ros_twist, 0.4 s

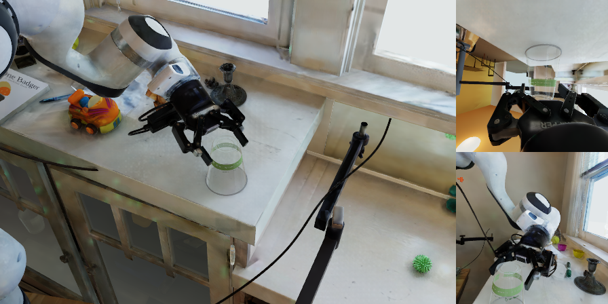R 371 335 83, 68 -61 -41, 66 75 -3, 87. Camera 486 -315 756, -12 69 -71, 98 18 0

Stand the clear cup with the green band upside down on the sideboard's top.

twist: {linear: {x: -0.033, y: 0.033, z: 0.118}, angular: {x: 0.00, y: 0.00, z: 0.00}}
gripper: {position: 0.088}
